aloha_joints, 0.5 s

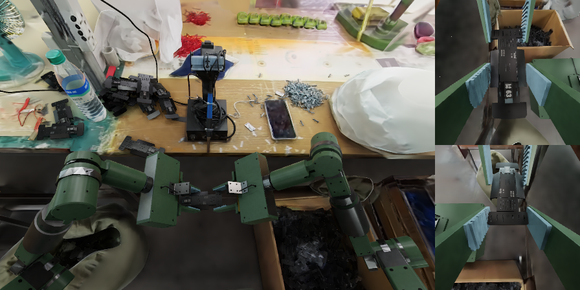R joints 144 -73 -119 -95 79 98 -35, 423 -75 719, 0 70 -71, 100 0 0, 49. L joints -127 -95 136 -111 -48 101 16, 422 -7 724, -1 -61 -79, -100 2 0, 49. Camera 262 -39 1267, 52 -6 -85, -6 -100 4
[-2.216, -1.652, 2.380, -1.944, -0.843, 1.755, 0.281, 0.57, 2.510, -1.280, -2.077, -1.653, 1.375, 1.705, -0.606, 0.57]

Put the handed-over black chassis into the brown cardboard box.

[-2.223, -1.653, 2.384, -1.938, -0.845, 1.757, 0.278, 0.81, 2.510, -1.280, -2.077, -1.653, 1.375, 1.705, -0.606, 0.18]
